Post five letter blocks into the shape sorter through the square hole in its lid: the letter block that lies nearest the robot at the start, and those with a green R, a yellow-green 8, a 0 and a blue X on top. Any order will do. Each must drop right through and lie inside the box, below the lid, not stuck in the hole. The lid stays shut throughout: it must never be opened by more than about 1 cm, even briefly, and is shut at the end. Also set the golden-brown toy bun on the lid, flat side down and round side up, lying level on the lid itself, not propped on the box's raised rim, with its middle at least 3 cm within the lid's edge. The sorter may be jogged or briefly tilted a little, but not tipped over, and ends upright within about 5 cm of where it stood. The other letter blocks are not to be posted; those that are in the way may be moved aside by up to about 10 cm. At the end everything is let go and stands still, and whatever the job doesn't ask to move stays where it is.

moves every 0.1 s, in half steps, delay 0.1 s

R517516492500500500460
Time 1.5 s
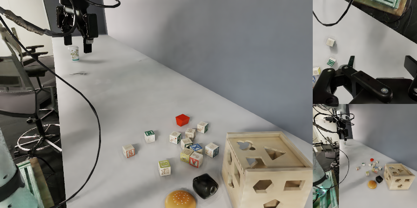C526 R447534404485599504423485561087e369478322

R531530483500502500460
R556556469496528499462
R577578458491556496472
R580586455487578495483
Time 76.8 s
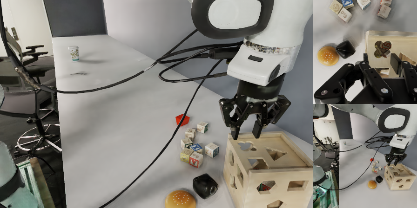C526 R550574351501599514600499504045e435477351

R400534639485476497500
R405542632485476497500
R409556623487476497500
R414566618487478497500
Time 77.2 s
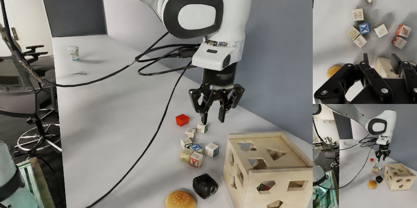C526 R538579374500600506598499518045e426474355

R429580594489484498500
R443586572491488498500
R464580539496494499500
R483574514
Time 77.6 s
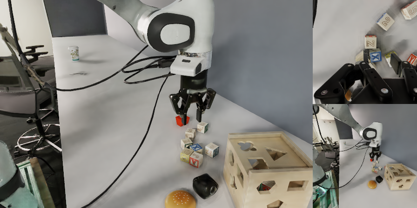C526 R528588390500600501597500526045e424473358

R496550499
R501530496
R501514496
R501504496
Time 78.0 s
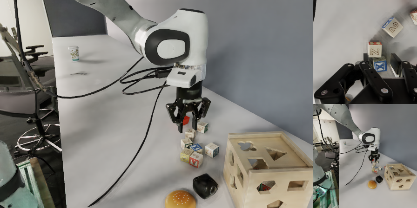C526 R526597392500600500596500527045e427474359

R501502496
R500502498
hold
hold
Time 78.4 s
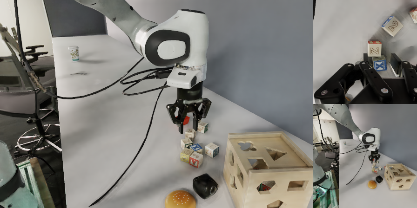C526 R526597391500600500596499527045e427474359

hold
hold
hold
hold
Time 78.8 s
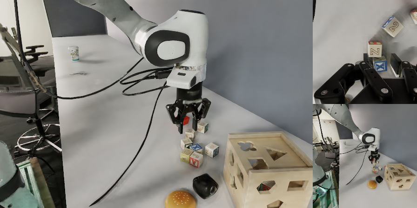C526 R526598392500600500596500527045e427474359

R500516498
R500534498
R498548498
R500556500
R500552500
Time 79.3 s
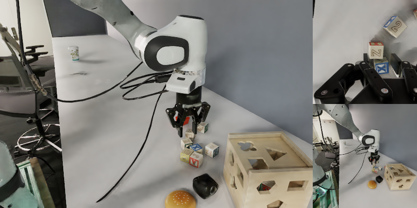C526 R526602391501600500596499527045e428475360

R502546502
R503534503
R501524504
R501512504
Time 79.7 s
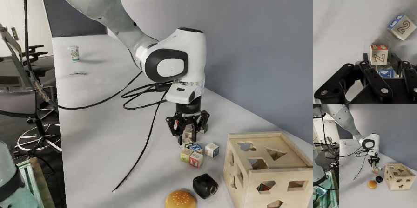C526 R526609391501600499596500527045e432477362

R501506504
hold
hold
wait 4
R500500502502498502460
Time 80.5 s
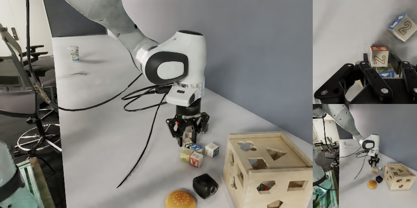C526 R526610391501600499596500527045e433477362

R500500502500498500460
R500500502500498500460
R500500500500498500470
R500500500500498500471
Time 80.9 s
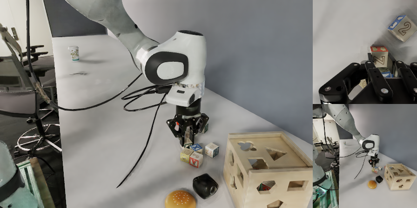C526 R526610391501600500596500527030e433477362

R500500500500498500471
R500500500500498500471
hold
hold
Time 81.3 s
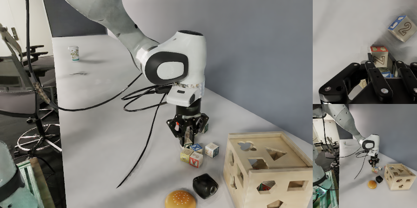C526 R526610391501600500596499528030e433477362

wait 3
R500500500
R500500500
R500498500
R500478500
R500458500
R490438510
R476422522
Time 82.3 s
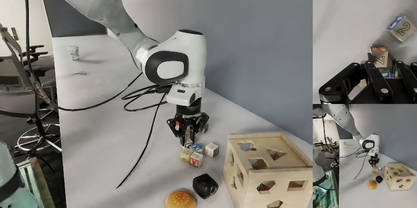C526 R526609391501600500596499528030e432477362

R465452524
R462488523
R466522512497504505490
R472542502497504505490
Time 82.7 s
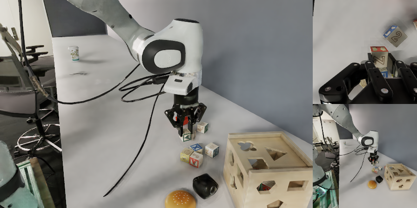C526 R524603396502600501595498530030e429475361

R483540498498506502490
R494532499
R496520501
R498508500
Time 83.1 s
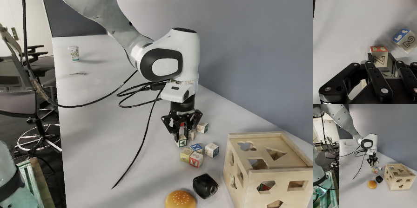C526 R522609395500600501596500529030e430476362

hold
hold
hold
hold
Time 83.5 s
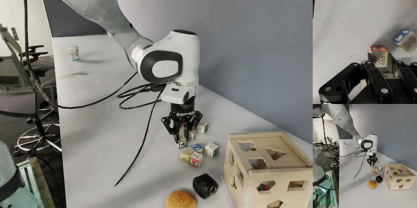C526 R522610396500600501596500529030e431476362

hold
hold
hold
hold
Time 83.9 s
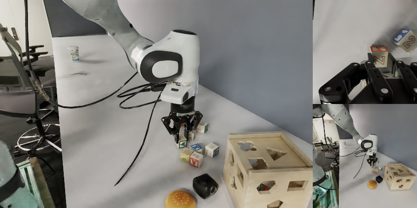C526 R522610396500600501596500527030e431476362

R496498499
R498498498
R498498498
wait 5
R502498498498498498514
R502498498498500498513
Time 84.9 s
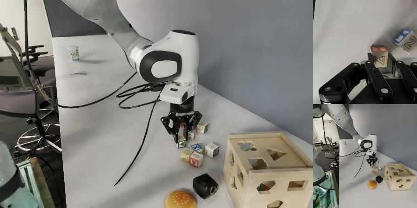C526 R521610396500600501596500527030e430476362

R500498500500500500513
R500498502500500500506
hold
hold
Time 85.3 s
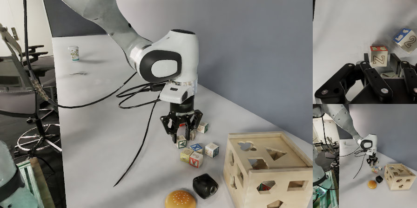C526 R521609396500600500596500528043e430476362

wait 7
R500482500500488500500
R502464500500474500500
R505452495500446500500
R508446488498424502500
R513450483498412502500
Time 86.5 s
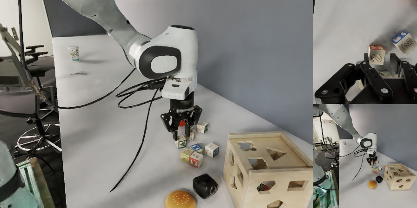C526 R522607396502600500593498537043e429475362

R519458477498406502500
R525466474498402502500
R527474473497400505500
R527478473497400505500
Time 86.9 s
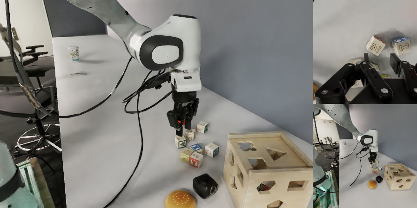C526 R524600394502600501563498578043e426474359

R529480475497400505500
R533482474498400502500
R535484474498400502500
R538488469498400502500
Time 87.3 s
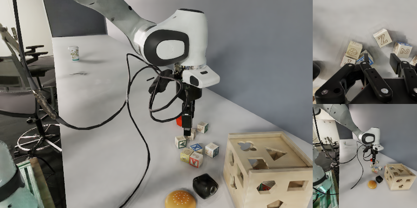C526 R527597390502600501518499598043e426474358

R542490468497400505500
R540506470497418505500
R540522477497436505500
R531526485497460505500
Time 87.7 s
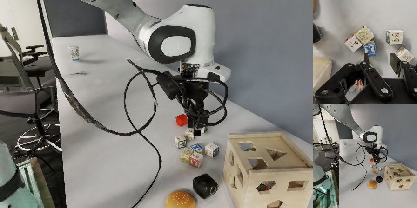C526 R531594386502600501474499596043e427474358

R523524493497476505500
R520514498498486502500
R518508500498490502500
R518504498500492502500
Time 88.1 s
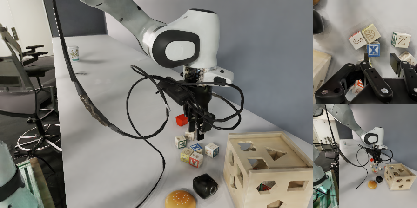C526 R532597385500600501463500593043e430475358

R520504498500494502500
R516506496
R510506498
R504504501
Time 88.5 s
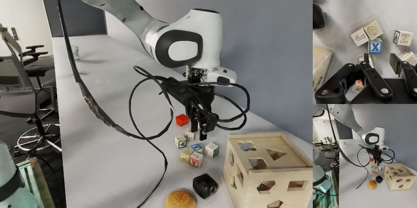C526 R534597384500600501461499592043e431476358

hold
hold
R496498501
R496498501
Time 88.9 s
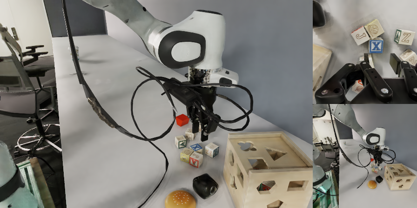C526 R535598384499600500460499592043e432477358

R496498499
R496498499
R496498499
R496498499
R496498501
R496498501
R496498501
R496498501
R496498501
R496498501
R496498499
R496500499
R496500499
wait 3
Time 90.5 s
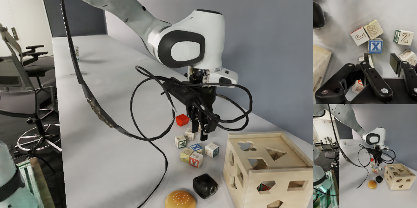C526 R534598384499600501460499592043e432476358

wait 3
R502514502
R502530502500498498500
R503540503
R507548505
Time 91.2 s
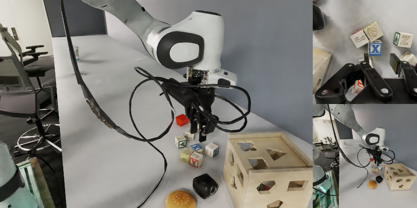C526 R533598384499600501460499592043e432476358

R513548505
R516544507
R516536507
R516528507
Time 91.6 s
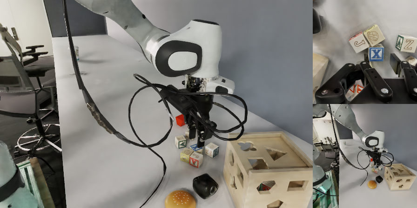C526 R532603384498600501460499592043e433477359

R516522507
R516520507
R516518507
R516518507
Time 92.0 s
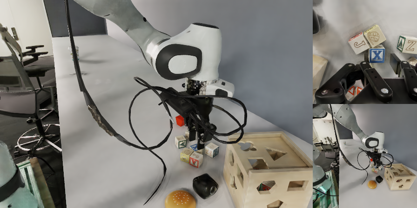C526 R532605384498600500460499592043e434478359

R516516507
R516516507
R516514507
R516514507
R514514507
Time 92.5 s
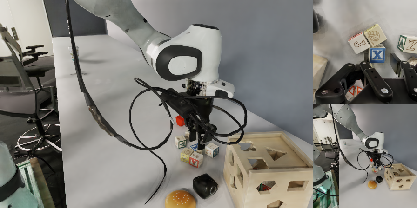C526 R532606384499600501460499592043e435478359

R509510504
R509504502
R506498501
R506496501
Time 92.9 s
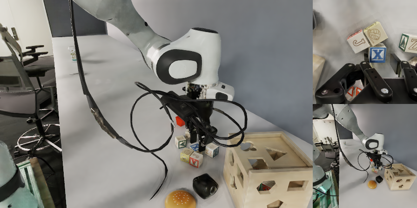C526 R533608385500600501460499591043e436479360

R506496501
R504496499
hold
hold
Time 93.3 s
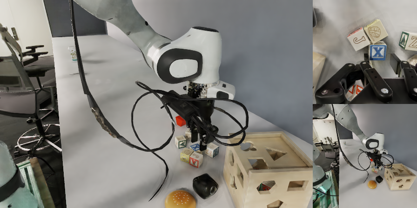C526 R534607385501600501459499591043e436479360

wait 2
R498506498
R496510501
R496512501
R498514500
R500510502
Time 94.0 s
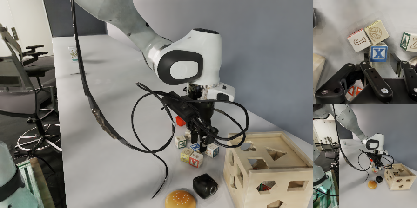C526 R534609384500600501459499591043e437479360

R502506502
R502502502
hold
hold
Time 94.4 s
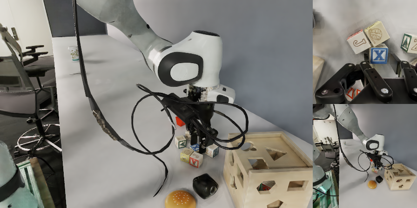C526 R534610384499600500459499591043e438480360

hold
R502500502500500500460
R500500502500500500460
R500500500500500500462
R500500500500500500471
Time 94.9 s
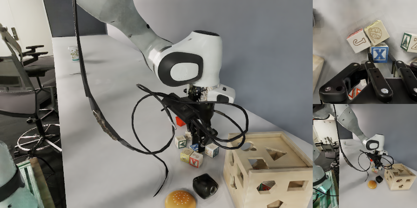C526 R534609385500600501459499591030e438480360

R500500500500500500472
R500500500500500500472
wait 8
R500476500
R500454500
R501408494500510500490
R497368486500518502490
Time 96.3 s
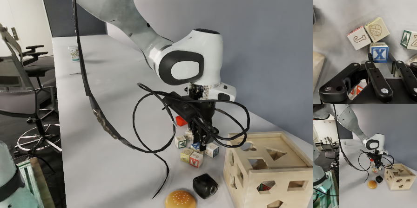C526 R535607385501600501460500591029e437479360

R497350470503548503490
R497348460507574505490
R498372447508592506490
R499396441508598508490
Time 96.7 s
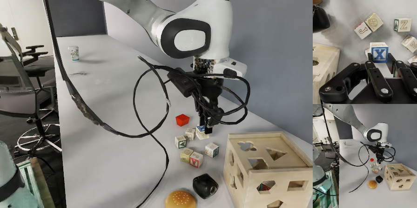C526 R538590382502600503476498597029e431476357

R504420436508602508490
R508434435509602510490
R509444430509604512490
R510450428511604514490
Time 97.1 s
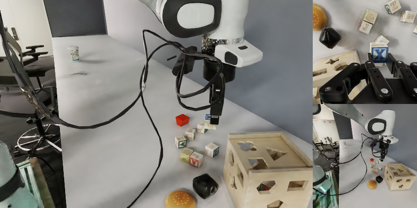C526 R542576372503600508531491595029e426474354

R514456425512604516490
R515462423512604516490
R519470420510604518490
R524478417511602520490
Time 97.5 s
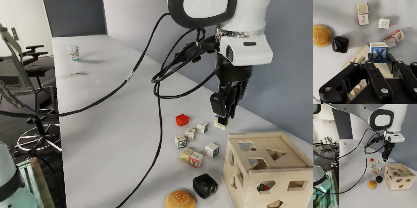C526 R545569360504599513574488566029e427474351

R530488407511602522490
R538496397512602524490
R543512390509584523490
R546526387506564519490
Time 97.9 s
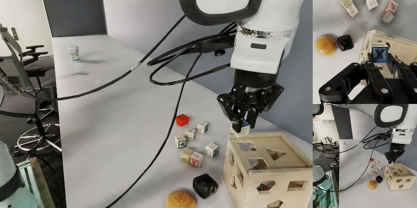C526 R551567345505598517597491521029e431475349

R533544419504538516490
R520556452503522512490
R509546484502512510490
R502528500502508508490
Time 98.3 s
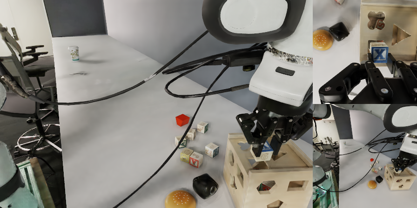C526 R555573332504598519600495502029e439480347

R502512502501506504490
R500502502501506504490
R500502502500506502490
R498504500500506502490
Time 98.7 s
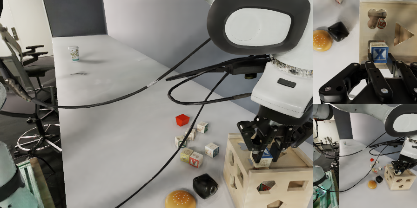C526 R556576332503598519600497501029e441481348

R498506500500506502490
R498508500500506502490
R498508502501506504490
R497510503501506504490
R498508500500506502490
R498508500500506502490
R498506500500506502490
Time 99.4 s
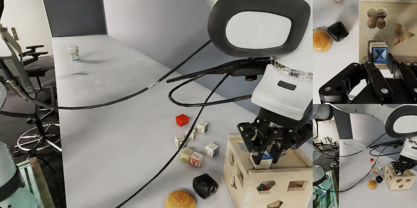C526 R556577332503598519600497501029e442481348

R497504503500506502490
R497504503500506502490
R497504503500506502490
R497504503500506502490
R497504503
